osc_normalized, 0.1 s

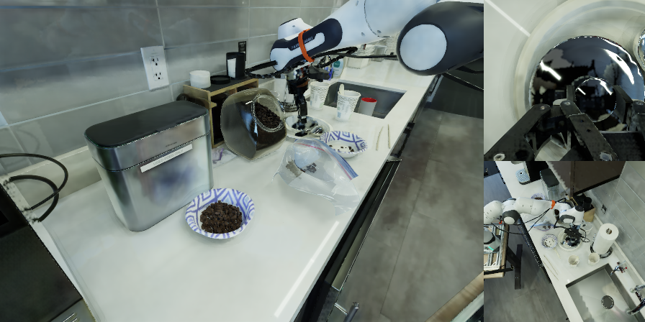R 746 -51 41, -12 -23 -96, -89 46 0, 43. Camera 78 559 412, 74 -38 -55, -45 -89 0

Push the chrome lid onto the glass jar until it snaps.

[-0.003, -0.002, 0.019, -0.003, 0.006, -0.001, 0.93]
